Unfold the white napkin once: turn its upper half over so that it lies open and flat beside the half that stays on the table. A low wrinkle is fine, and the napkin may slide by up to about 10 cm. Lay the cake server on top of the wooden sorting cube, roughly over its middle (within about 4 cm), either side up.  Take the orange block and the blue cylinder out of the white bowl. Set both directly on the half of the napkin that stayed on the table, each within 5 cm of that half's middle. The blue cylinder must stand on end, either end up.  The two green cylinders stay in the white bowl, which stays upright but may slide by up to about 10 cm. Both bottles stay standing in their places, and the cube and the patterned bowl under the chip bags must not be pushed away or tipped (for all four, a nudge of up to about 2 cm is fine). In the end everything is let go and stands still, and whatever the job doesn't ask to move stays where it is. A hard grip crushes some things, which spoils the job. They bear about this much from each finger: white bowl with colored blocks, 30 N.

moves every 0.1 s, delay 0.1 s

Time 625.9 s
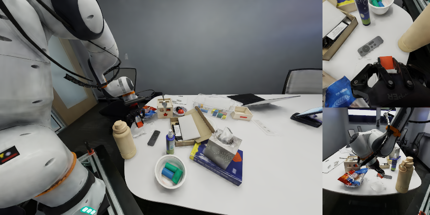C532 R457622382531582453415501447041e438481329

R487533518
R490530515
R493527512
R495524511
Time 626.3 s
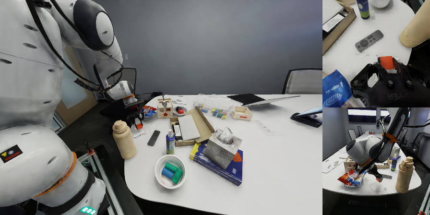C532 R455629384532582452416501446041e440486335

R495523510
R495522509
R494522509
R494522509
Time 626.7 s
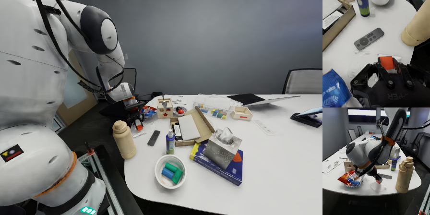C532 R455631385531582452415501447041e441488337

R494520508
R494517508
R494515508
R494513508
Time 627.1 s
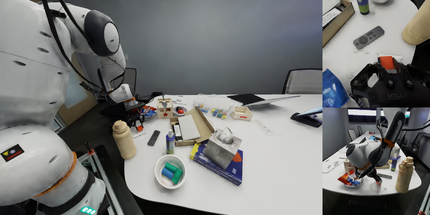C532 R455634385531582452415501447041e442489338

R494512508
R495510507
R496508504
R498504502
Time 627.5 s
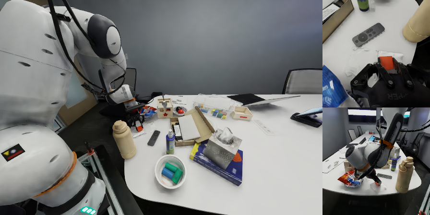C532 R454636386530582452415500447041e442491339

hold
hold
hold
hold
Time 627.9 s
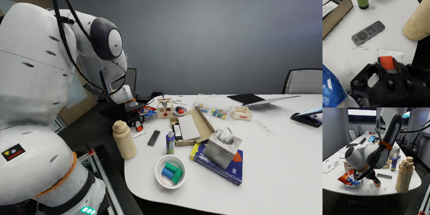C532 R454637387530583452415500447041e443492340

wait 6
R500499499500500501514
R500499499500500501513
R500499499500500501513
R500499499500500501507
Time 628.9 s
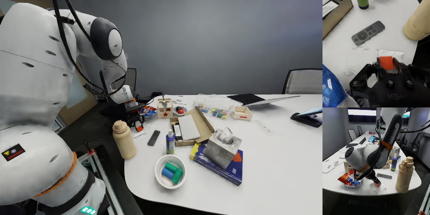C532 R454637387530583452415500447054e443492340

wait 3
R499499498
R499500498
hold
hold
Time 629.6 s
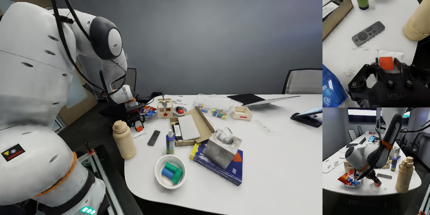C532 R454637387530583452415500447054e443491340

R502477499501499501500
R506455498502499502500
R518440487505496506500
R530433475507494508500
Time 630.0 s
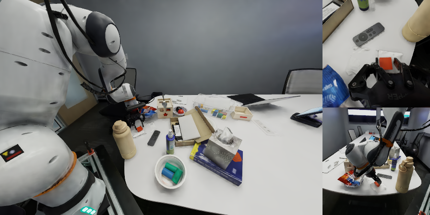C532 R455630387527585454415498447054e441486334

R537436458508492510460
R539442447509492511460
R532454445509492510460
R525462449508492508460
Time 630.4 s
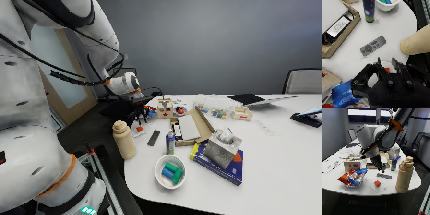C532 R465615378520590462419493442036e437474318

R520469454508492506468
R512478467506494504477
R512480468506494505486
R514481468506494506500
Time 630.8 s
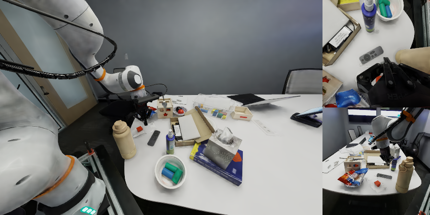C532 R472606364514594470423491436000e425467301

R518480464506494507500
R516484472505495505500
R516485470505495505500
R516486469505494505500
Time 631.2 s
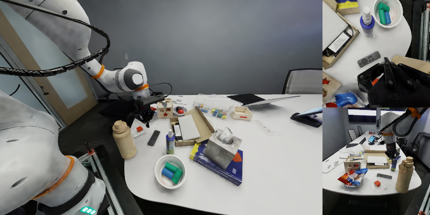C532 R478601354509597475427490433000e418465292

R518486464506494507500
R515488471505495505500
R516489470505495505500
R517491468506494506500
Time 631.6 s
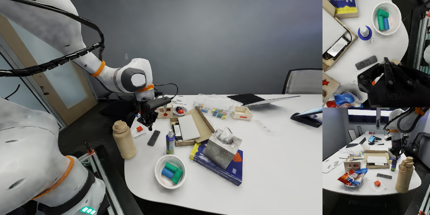C532 R482598344504598481430489429000e414465285

R519492464506494507500
R516494471505495506500
R517498470505495506500
R517501468505495507500
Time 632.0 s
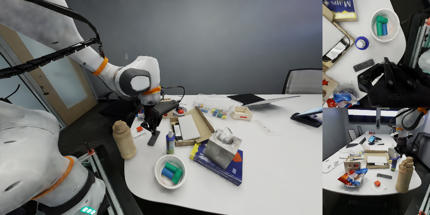C532 R488596334499599487434489425000e412465280

R520504464505494508500
R517504471504496506500
R518510472504495506500
R519518473504495507500
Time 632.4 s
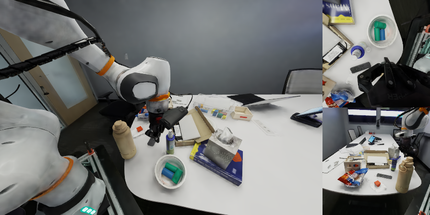C532 R492597323493599492438489422000e413465278

R522525470505494508500
R519522477503496507500
R519530480503495508500
R520536485503495508500
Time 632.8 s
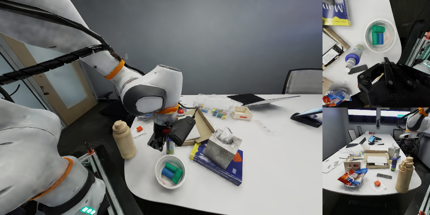C532 R495602316488599497442491419000e417465279

R522541487503494509500
R521536488502495507500
R519535492501495507500
R517532496500495506500
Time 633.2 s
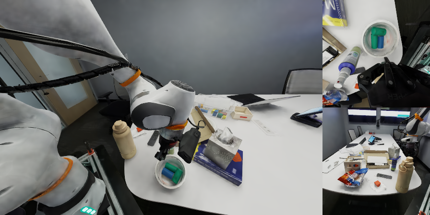C532 R498611312482598502446492416000e428465283

R515530499500496506500
R514527500500496505500
R513524500500497504500
R512520500500497504500
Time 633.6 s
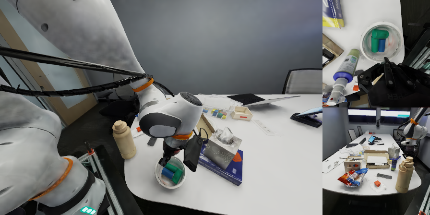C532 R500619311477597504449491415000e437467289

R511518500500497503500
R511516501500497503500
R510516500500497503500
R510515500500497503500
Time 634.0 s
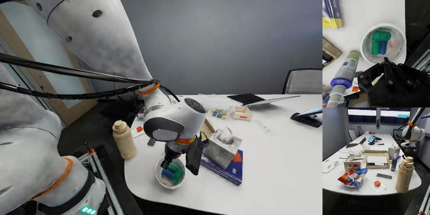C532 R500622311475597505450492414000e442468292

R509513500499498503500
R509510500499498502500
R508508500
R508506500
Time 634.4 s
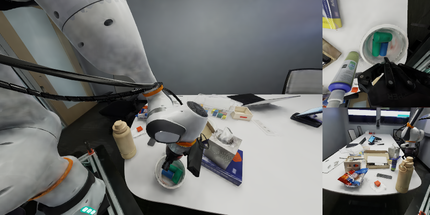C532 R501624311474596505451491413000e445470294

R507505500
R507505500
R506505500
R504504500
